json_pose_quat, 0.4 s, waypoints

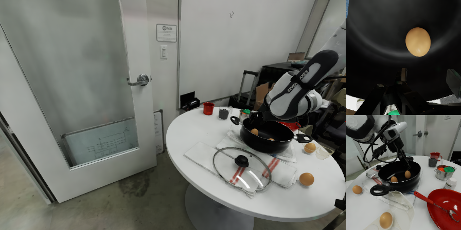R 618 -97 104, 33 -23 -92, 66 75 5, 55. Camera 338 711 516, 72 -52 -46, -58 -81 1
{"arm": {"position": [0.618, -0.097, 0.104], "rotation": [0.197, 0.352, 0.914, -0.048], "gripper": 0.055}}

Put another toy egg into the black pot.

{"arm": {"position": [0.589, -0.101, 0.172], "rotation": [0.170, 0.264, 0.949, -0.029]}}
